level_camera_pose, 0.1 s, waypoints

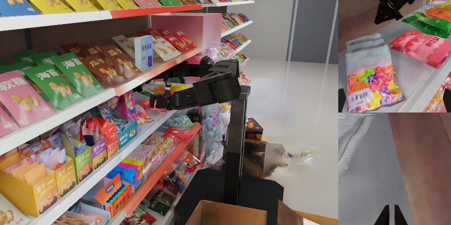R -267 553 1877, -74 54 -40, -67 -57 48, 5. L -49 505 1553, -40 22 89, 91 18 37, 99. Camera 644, 0 34 94, 100 0 0
R433638719426554460433443548005 L488626638460522589591518537099

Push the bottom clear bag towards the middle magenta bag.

R426643716433562460427452549004 L488626638460522589591518537100
